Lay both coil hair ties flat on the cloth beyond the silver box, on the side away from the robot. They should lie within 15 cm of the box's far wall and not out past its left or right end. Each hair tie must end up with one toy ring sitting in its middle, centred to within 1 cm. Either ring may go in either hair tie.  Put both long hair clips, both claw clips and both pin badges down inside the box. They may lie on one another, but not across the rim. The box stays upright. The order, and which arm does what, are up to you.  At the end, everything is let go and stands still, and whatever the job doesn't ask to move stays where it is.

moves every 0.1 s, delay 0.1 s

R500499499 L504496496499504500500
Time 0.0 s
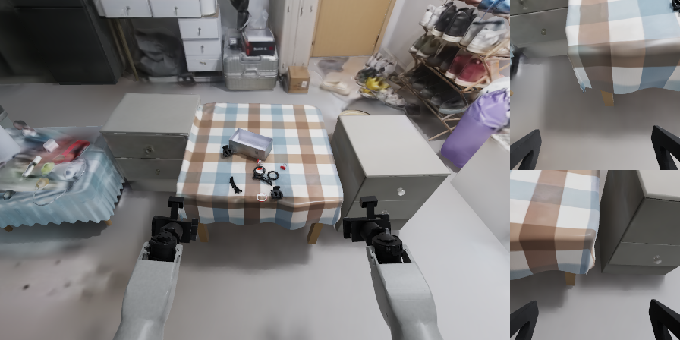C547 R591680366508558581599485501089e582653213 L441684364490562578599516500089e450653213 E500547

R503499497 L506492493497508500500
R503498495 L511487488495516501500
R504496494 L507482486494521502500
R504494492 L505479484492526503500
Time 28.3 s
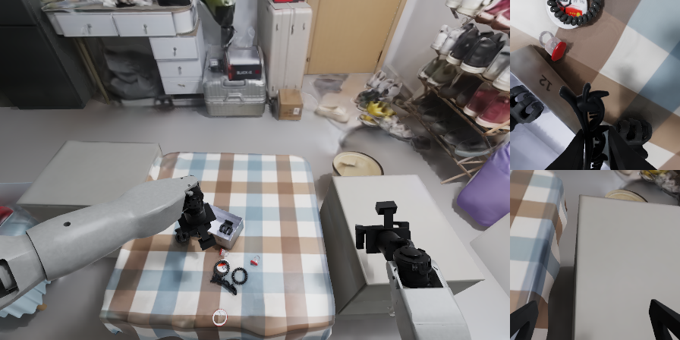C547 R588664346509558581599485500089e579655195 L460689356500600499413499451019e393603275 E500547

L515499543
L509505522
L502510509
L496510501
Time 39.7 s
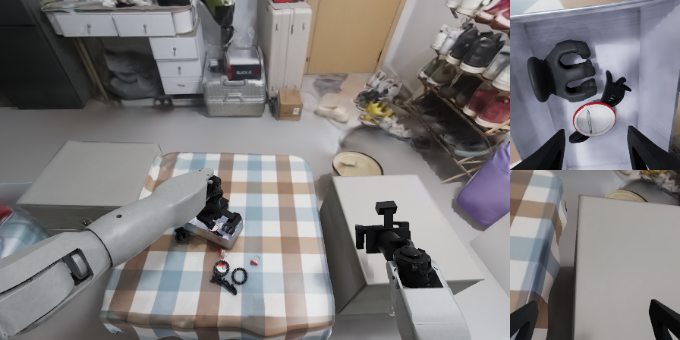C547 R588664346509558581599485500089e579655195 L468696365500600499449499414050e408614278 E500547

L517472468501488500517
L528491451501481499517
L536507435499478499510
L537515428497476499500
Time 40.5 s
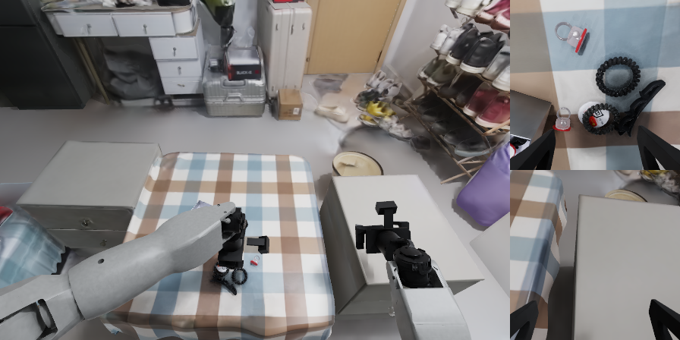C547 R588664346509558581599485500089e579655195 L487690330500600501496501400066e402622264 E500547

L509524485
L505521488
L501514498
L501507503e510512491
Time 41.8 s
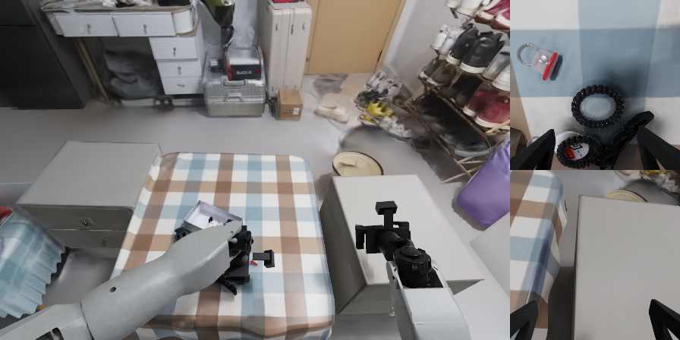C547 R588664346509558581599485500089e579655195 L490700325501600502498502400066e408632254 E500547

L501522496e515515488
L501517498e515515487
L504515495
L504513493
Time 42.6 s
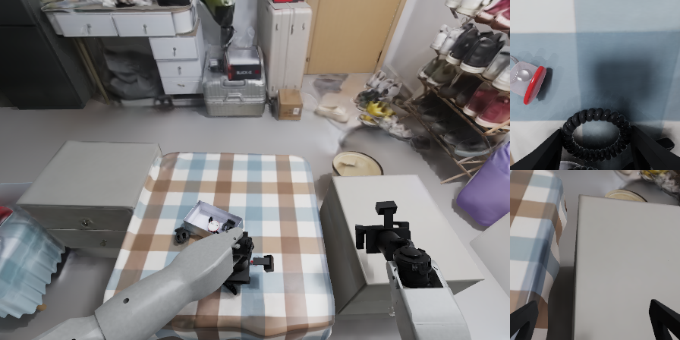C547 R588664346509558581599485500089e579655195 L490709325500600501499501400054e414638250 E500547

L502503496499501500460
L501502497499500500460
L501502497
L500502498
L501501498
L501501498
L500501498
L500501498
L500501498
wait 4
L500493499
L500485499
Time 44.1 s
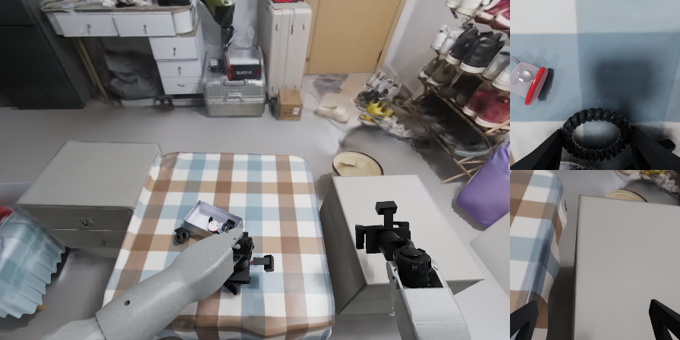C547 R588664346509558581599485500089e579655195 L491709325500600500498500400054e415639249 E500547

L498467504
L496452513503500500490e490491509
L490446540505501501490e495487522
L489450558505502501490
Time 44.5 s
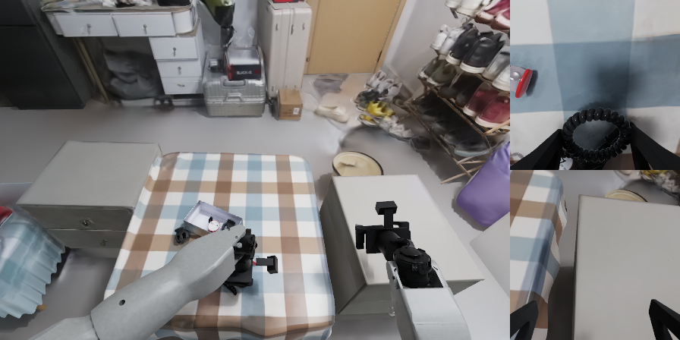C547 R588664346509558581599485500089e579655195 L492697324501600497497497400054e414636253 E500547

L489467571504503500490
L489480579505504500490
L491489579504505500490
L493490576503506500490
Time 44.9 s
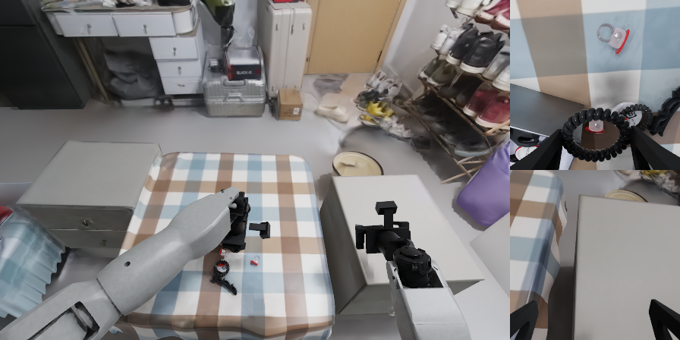C547 R588664346509558581599485500089e579655195 L487691346499600498491498400054e417631265 E500547

L493488578503505499490e528475548
L492486580503505499490e530471549
L490488582503505500490
L490491584504503500490
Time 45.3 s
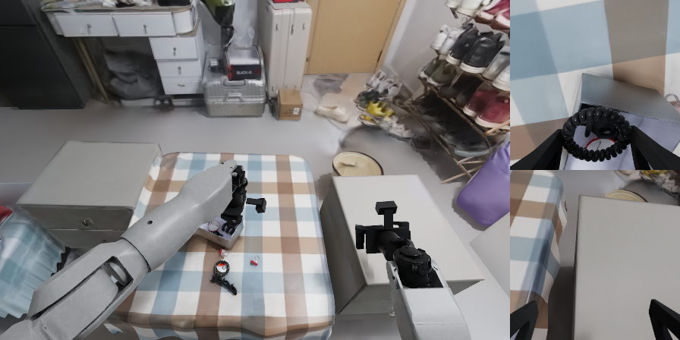C547 R588664346509558581599485500089e579655195 L483692375499600498482498402054e431623281 E500547

L498512559503502500490
L502533538e552487524
L503539517
L503535505
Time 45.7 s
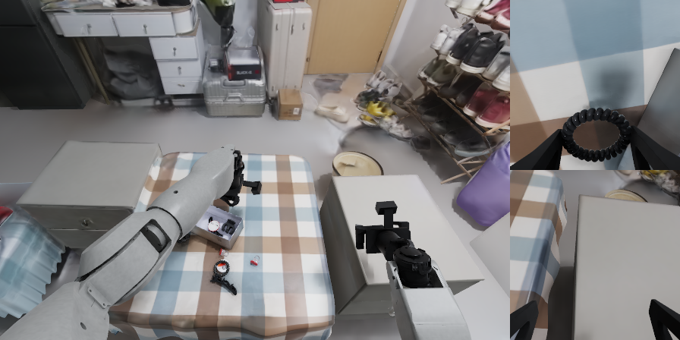C547 R588664346509558581599485500089e579655195 L482702390499600500481499402054e447617291 E500547

L503518504
L502508506
L501501508
L500502507
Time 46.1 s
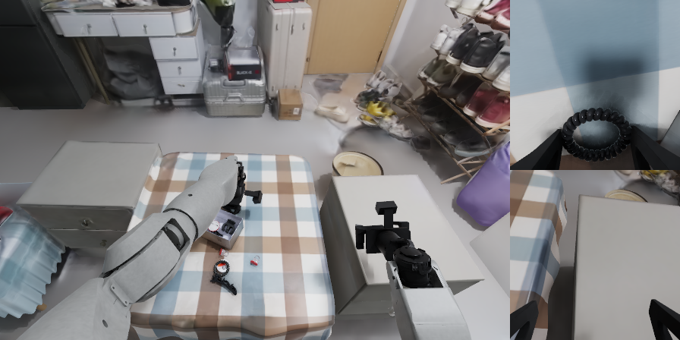C547 R588664346509558581599485500089e579655195 L483709389500600499480499402054e454617292 E500547

L500500506
L500500506
L500500504
L499500504
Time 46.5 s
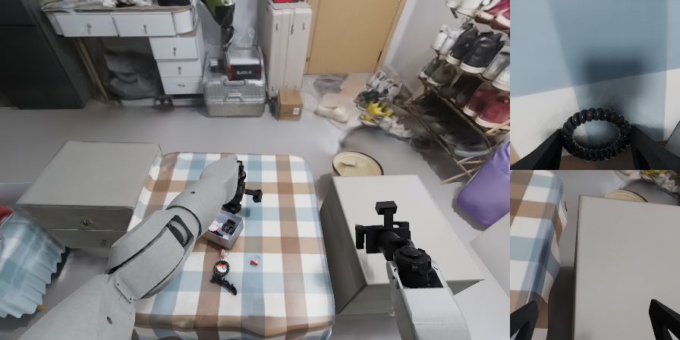C547 R588664346509558581599485500089e579655195 L483709390500600499480499402054e456616293 E500547

L499500504
L499500504
L499500502
hold
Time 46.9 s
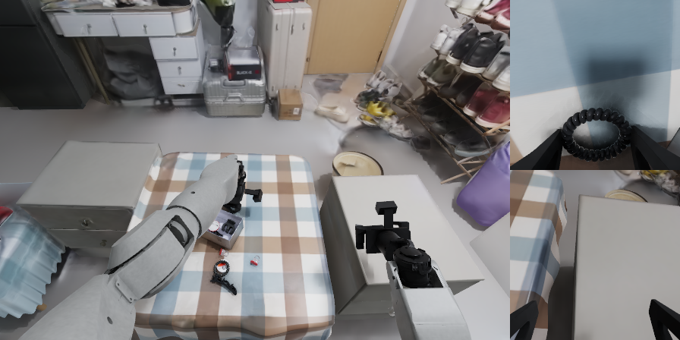C547 R588664346509558581599485500089e579655195 L483709391500600500480500402054e456616293 E500547

hold
L500500501501500500514
L499500501501500500513
L500500500500500500512
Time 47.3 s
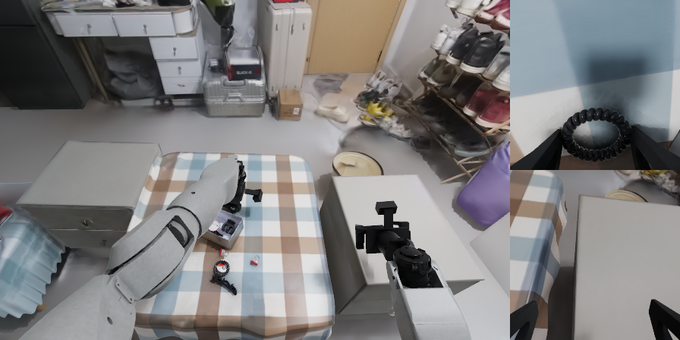C547 R588664346509558581599485500089e579655195 L483709392500600502480502402063e456617293 E500547

L500498498
L500498498
L498498498
L500498500 B501499495
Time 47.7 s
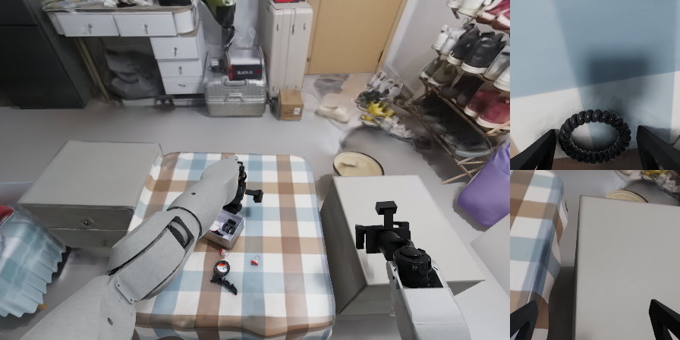C547 R588664346509558581599485500089e579655195 L483710391500600501480501402065e456617293 E500547

L500490501
L501482502
L500465503
L496454503
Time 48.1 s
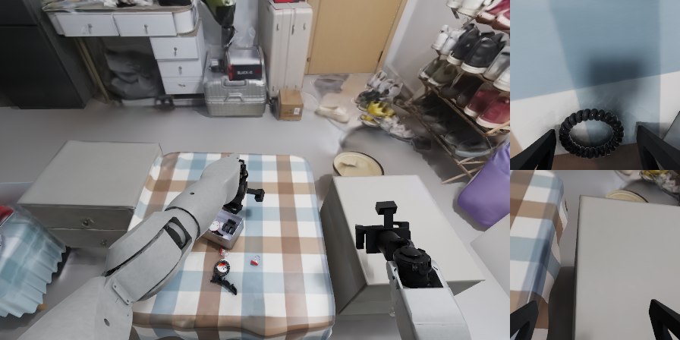C547 R588664346509558581599485500089e579655195 L485704390500600499479499402065e451617292 E500547

L493451488502508500500
L491454473502517499500
L489473457501530500507e435508473
L486491448500539500507e437506470
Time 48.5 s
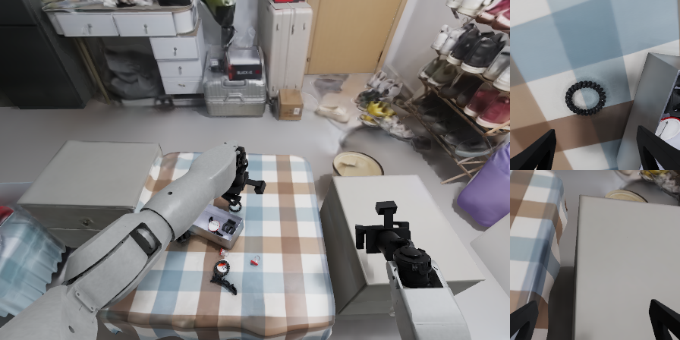C547 R588664346509558581599485500089e579655195 L485687383501600502461502408068e434618287 E500547

L486500447500542501500e444502472
L487502452500542501500e451498476
L488500460500539500500
L491497465501538499500
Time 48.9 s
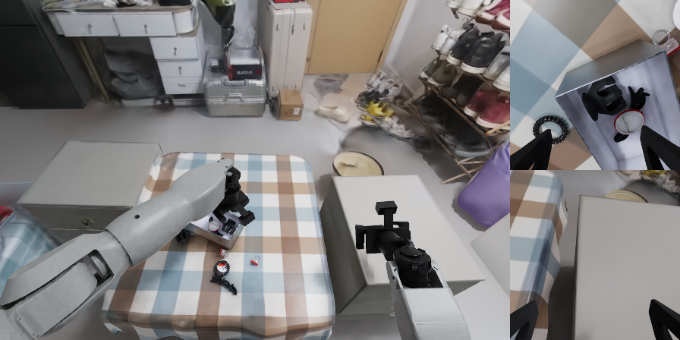C547 R588664346509558581599485500089e579655195 L481689365500600500420500440071e417619279 E500547

L491496466501538500500
L494497463501538500500
L492497461500538500500
L490497458500538500500
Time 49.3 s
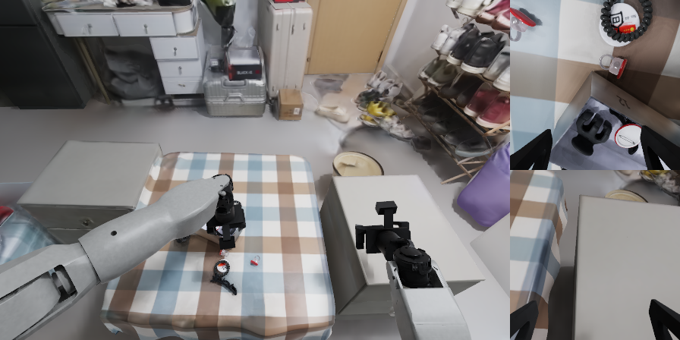C547 R588664346509558581599485500089e579655195 L479689350501600500400501491071e405616274 E500547

L490502455500533500500
L491507451500528500500e467479486
L493516464500515500500e478481495
L493517484500505501500
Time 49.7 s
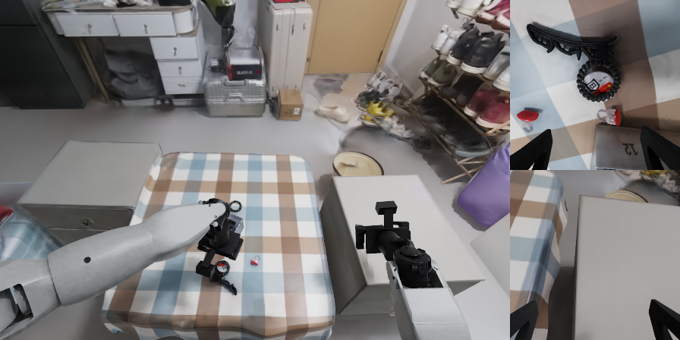C547 R588664346509558581599485500089e579655195 L477695327502600496407503537071e394611268 E500547

L494508509503499501500
L501507506e500490510
L505507501e500486514
L503502504
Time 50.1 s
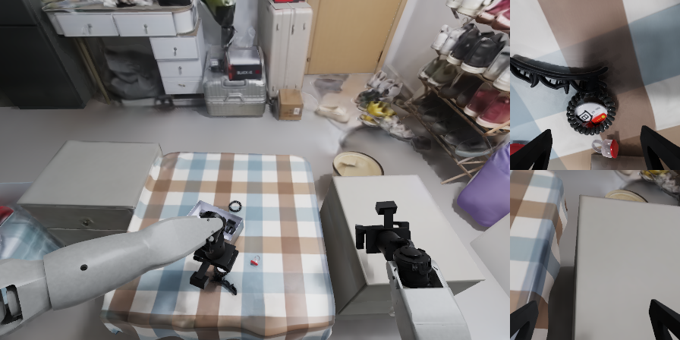C547 R588664346509558581599485500089e579655195 L474700326500600497407501537071e391608268 E500547

L503494512
L502495508e500494505
L502498503e499495504
L502497502
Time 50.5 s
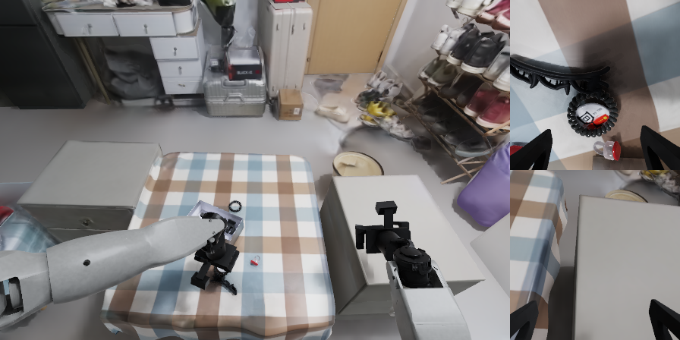C547 R588664346509558581599485500089e579655195 L474700329500600499407501536071e392606271 E500547

L503496504
L503496503
L502498502
L502499501
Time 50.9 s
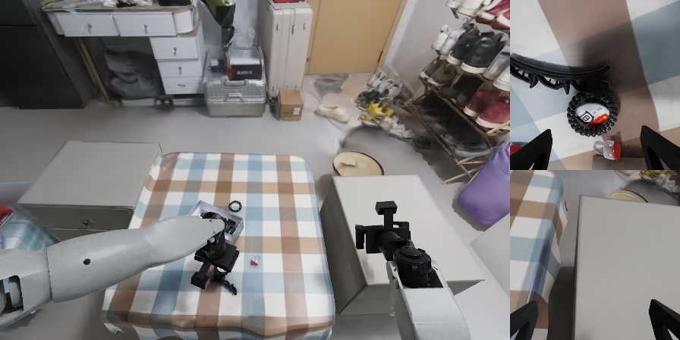C547 R588664346509558581599485500089e579655195 L474699329500600499407501536071e392605271 E500547

hold
hold
hold
hold
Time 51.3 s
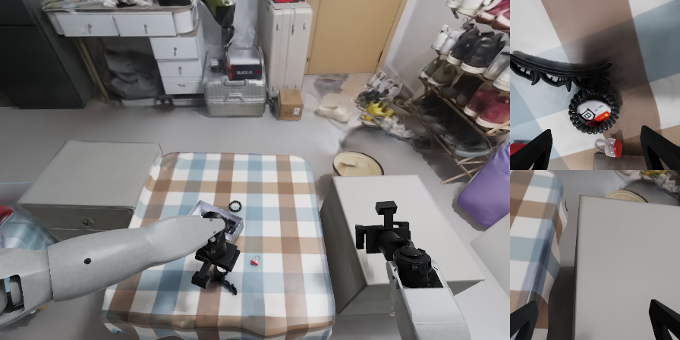C547 R588664346509558581599485500089e579655195 L475699330501600499407501536071e392606271 E500547

hold
L500507500
L500514500
L501521500
L501525496e507501507
L501522495e505498507
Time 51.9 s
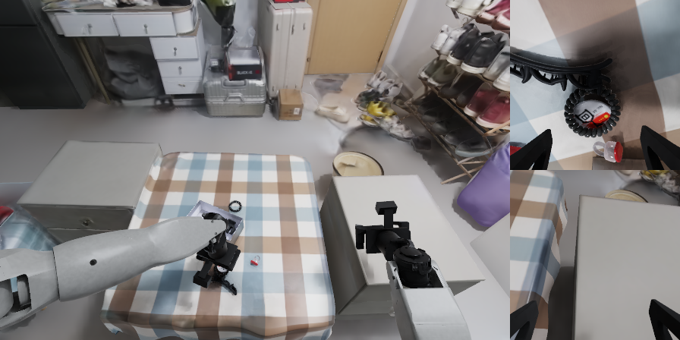C547 R588664346509558581599485500089e579655195 L475705330501600500407501536071e394607272 E500547

L500512500
L501503509
L501504505
L501504500501500500460
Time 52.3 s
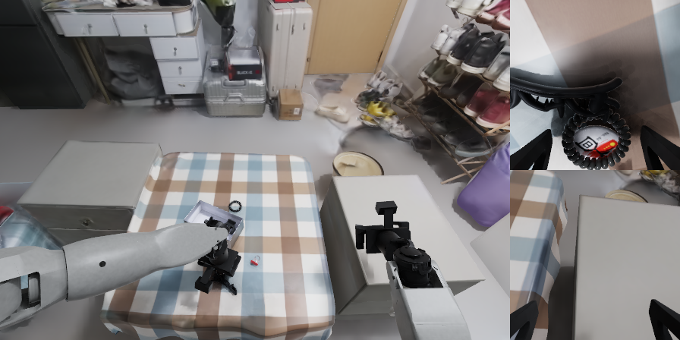C547 R588664346509558581599485500089e579655195 L475709330501600499407501536071e395607274 E500547

L500503499500500500460
L499502498500500500460
L500502497500500500460
L500502497500500500460
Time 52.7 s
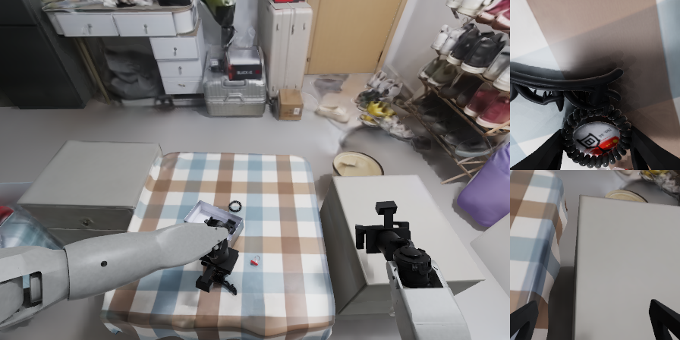C547 R588664346509558581599485500089e579655195 L476709331501600500407501536052e396607274 E500547

L498502498499500500460
L499502498
L500501498
L500501498
L500501498
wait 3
L500493499
L500484499
L499466501
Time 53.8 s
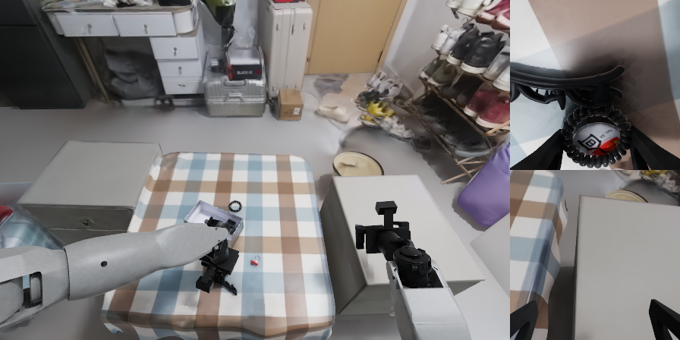C547 R588664346509558581599485500089e579655195 L476709329502600499407502536052e395607274 E500547

L497452507
L492448533503497501490
L489452554504494501490
L486470570503490501490
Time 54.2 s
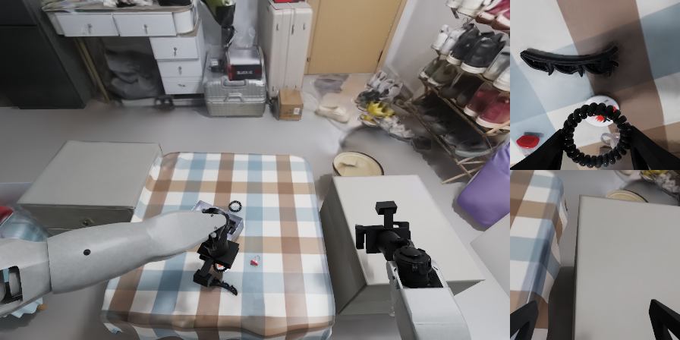C547 R588664346509558581599485500089e579655195 L475694332502600497406503534052e393601275 E500547

L488485575502488501490e523485532
L491493576502486501490e531489535
L493492576502485501490
L494488579503485500490
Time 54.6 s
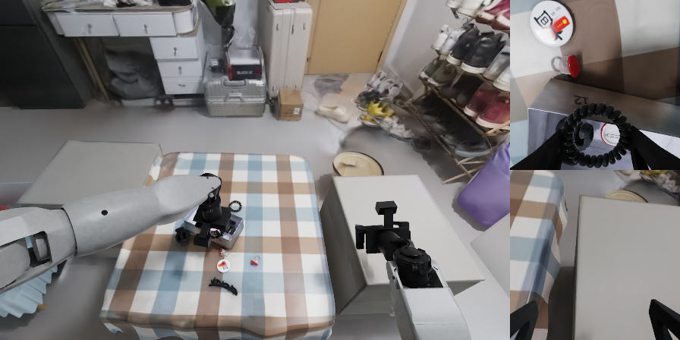C547 R588664346509558581599485500089e579655195 L469691358501600498401501517052e401597285 E500547

L492490577502485501490
L493493574501488501490
L494495574501489501490
L498516558501494501490e573478541
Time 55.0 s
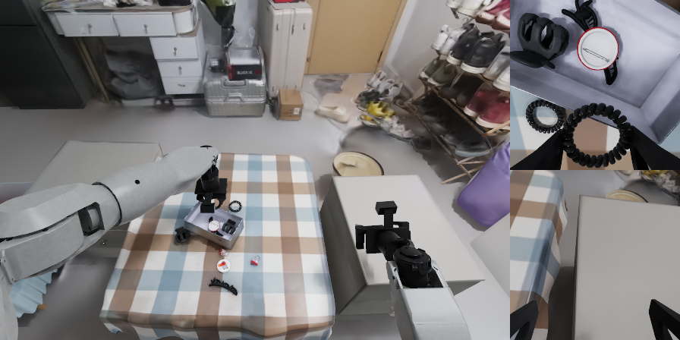C547 R588664346509558581599485500089e579655195 L465691384501600498400501498052e417597296 E500547

L498531549502497501490e572494533
Re502520504 L497533540504498502490e555512521
R501504500e503526505 L498534529503499502490e540526511
R500504501e503527507 L503522517e517525506
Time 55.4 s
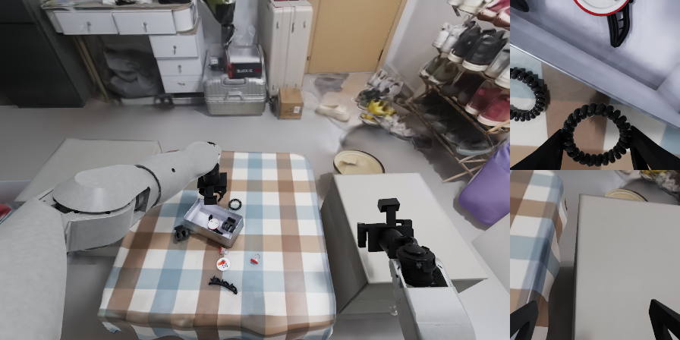C547 R586659343510558581599485499089e576654194 L462698394500600499400500494052e432592303 E500547

R500502500 L507515508
Re501508502 L499510507
R500497499e500499500 L495506507e509506499
R499495499e499495500 L497501506e509501499
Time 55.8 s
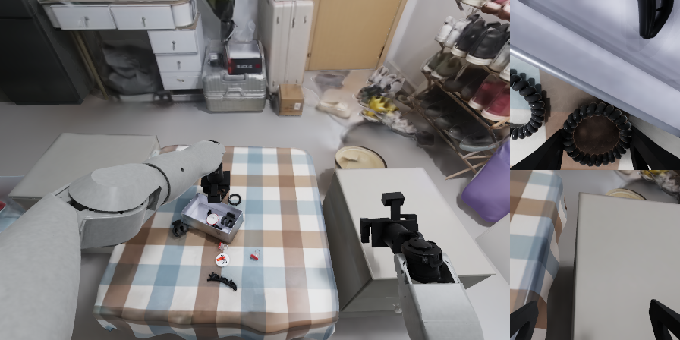C548 R593652347510558581599485499089e584652199 L471695400501600500400501495052e442591308 E500547

R499495500e499493500 L497499505e507499499
R500497500e499493499 L499499503e507498499
Re499493499 L499499503e507498499
Re499493498 L499499503e507498499
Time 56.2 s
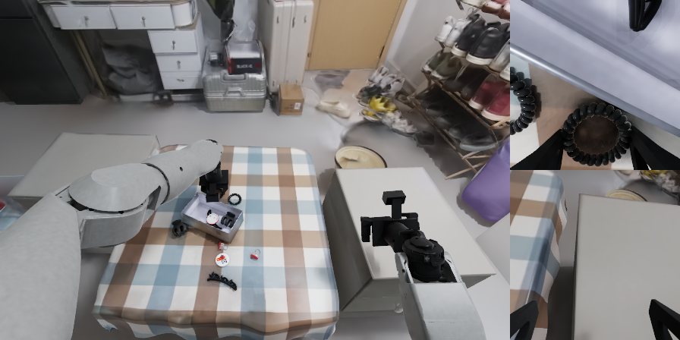C548 R593650347510558581599485499089e584652199 L470695400501600500400501494052e442591308 E500547

Re499493498 L499500503e507498499
Re499493498 L499500502e506498499
Re499493498 Le506498499
Re499493498 Le506499499
Re499493498 Le506499499
Re499493498 Le506499498
Re499493498 Le506499498
Re499493498 Le506499498
Re499493498 Le506499498
Re499493498 Le506499498
Re499493498 Le506499498
L501501500500500500514
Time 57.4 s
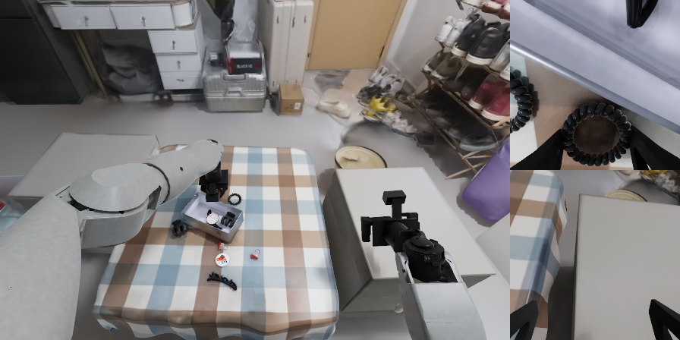C548 R593650346510558581599485499089e584652199 L470695401500600501400500494052e442591308 E500547

L500501500500500500513
L500501500500500500512
hold
hold
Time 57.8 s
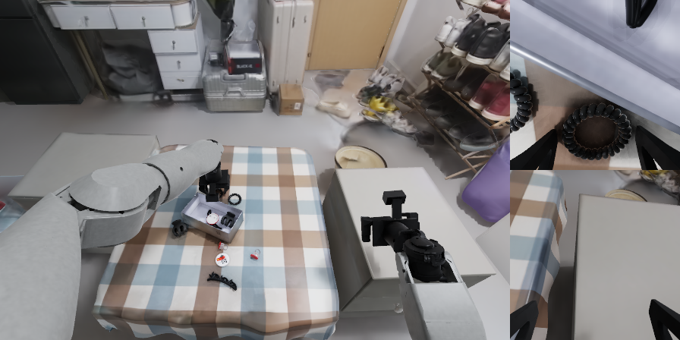C548 R593650346510558581599485499089e584652199 L470695401500600501400500494063e442590308 E500547

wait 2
L500492500
L500483500
L504464499
L498450498e460486494
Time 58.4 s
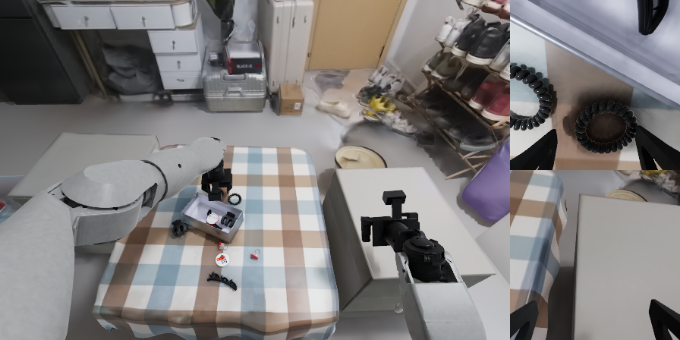C548 R593650346510558581599485499089e584652199 L473691400500600500400500495063e439588308 E500547

L507456479501505499481e449493485
L520473456500510499481
L530495432498517500490e452506477
L538502426498521500500e462512477
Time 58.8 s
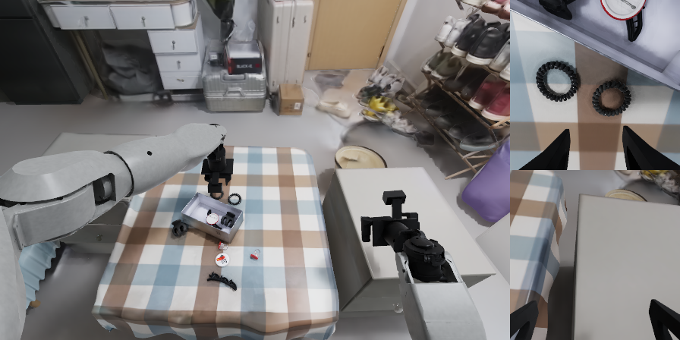C548 R593650346510558581599485499089e584652199 L477675389500600501400500505043e422584304 E500547

L541503427499523499500e470513479
L541506427498524499500
L537507432498522500500
L535505437498521500500
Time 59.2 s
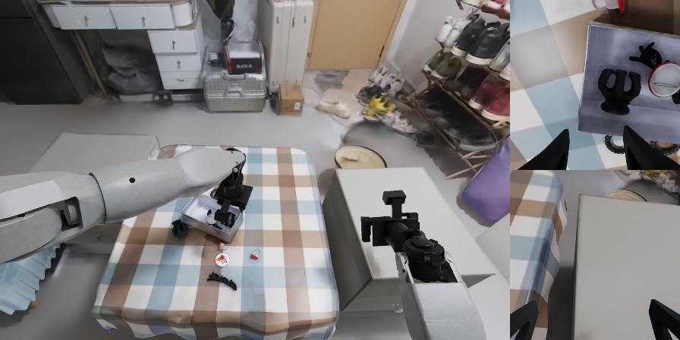C548 R593650346510558581599485499089e584652199 L493675365501600501405501532044e413586299 E500547

L534504441499517500500
L532505442499514500500
L523515457499509500500e503520493
L516524472499504500500e506525492
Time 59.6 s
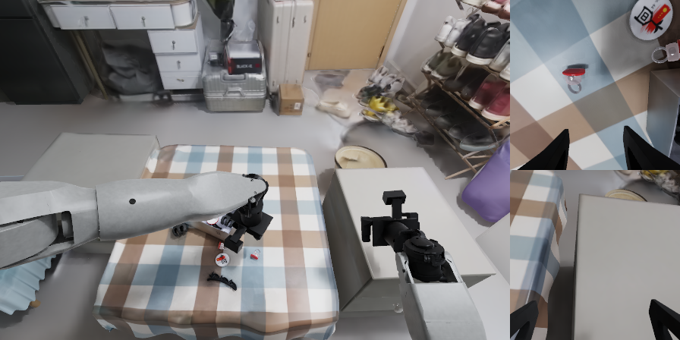C548 R593650347510558581599485499089e584652199 L505675343501600500415501553044e412588297 E500547

L505527486
L501523491
L501515497
L502510499
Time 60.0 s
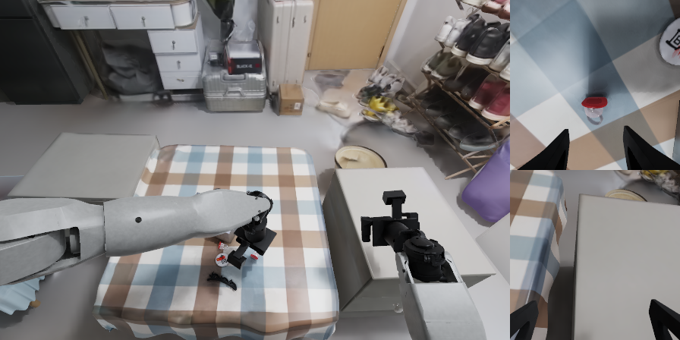C548 R593650347510558581599485499089e584652199 L506683338501600499416501554044e413594295 E500547

L502507498
L501505498
L501504498
L501503499
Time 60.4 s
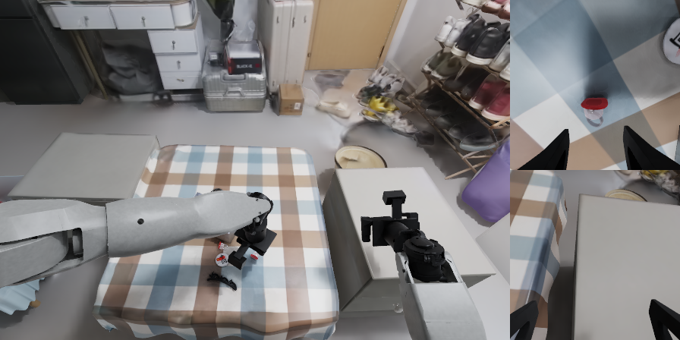C548 R593650347510558581599485499089e584652199 L507685338501600499416501554044e414595294 E500547

L501503498
L501503498
L500502499
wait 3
L500508500
L501514500
L500519499
L501521498
L500518498500500501500
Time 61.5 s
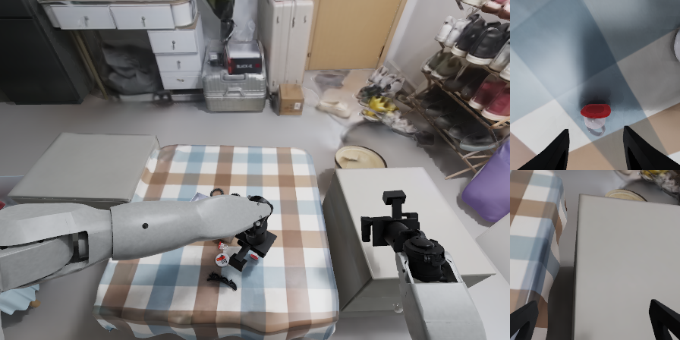C548 R593650347510558581599485499089e584652199 L507689338501600499416501554044e415597294 E500547

L500514498
L501509499
L501508500
L499506501501500500460
